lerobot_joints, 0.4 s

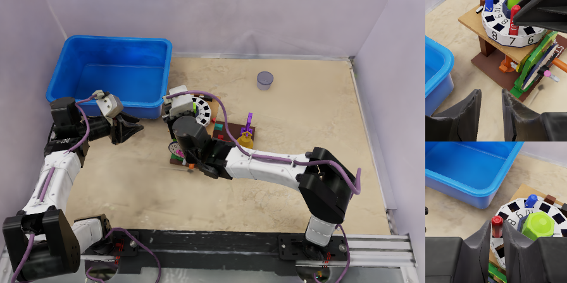R joints 64 101 71 18 39 6, 324 104 233, 90 39 -18, 40 -92 3, 13. L joints 11 64 39 -5 64 28, 303 213 205, 53 -82 -23, -84 -54 -1, 24. Camera -158 -1 963, 47 0 -88, 2 -100 2
{"right_j1.pos": 63.5, "right_j2.pos": 101.4, "right_j3.pos": 71.2, "right_j4.pos": 18.5, "right_j5.pos": 39.5, "right_j6.pos": 5.5, "right_grip.pos": 14, "left_j1.pos": 10.9, "left_j2.pos": 64.5, "left_j3.pos": 39.4, "left_j4.pos": -4.9, "left_j5.pos": 64.3, "left_j6.pos": 28.4, "left_grip.pos": 27}

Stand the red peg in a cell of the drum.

{"right_j1.pos": 63.4, "right_j2.pos": 102.2, "right_j3.pos": 68.7, "right_j4.pos": 22.0, "right_j5.pos": 39.2, "right_j6.pos": 5.5, "right_grip.pos": 0, "left_j1.pos": 10.9, "left_j2.pos": 64.5, "left_j3.pos": 39.4, "left_j4.pos": -4.9, "left_j5.pos": 64.3, "left_j6.pos": 28.4, "left_grip.pos": 27}
